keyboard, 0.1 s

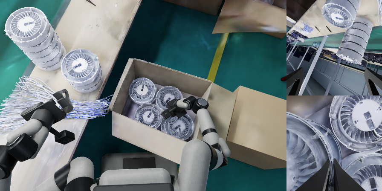R 145 1321 336, -35 91 -23, -57 -1 82, 5. L -275 712 233, -2 62 79, -86 39 -32, 89. Camera 1075, 0 95 32, 100 0 0

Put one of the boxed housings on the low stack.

R> a1 r7 w2 x5 L> x1
